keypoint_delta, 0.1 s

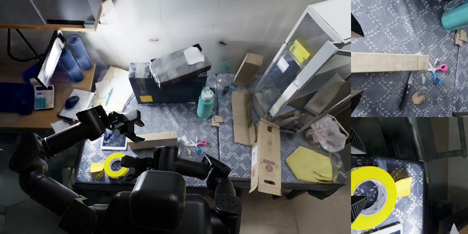R -262 1113 270, -76 65 0, -1 0 100, 63. L -152 1034 453, 57 82 6, 10 0 -99, 75. Camera 1227, 2 88 47, 100 -2 0

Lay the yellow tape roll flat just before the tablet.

done
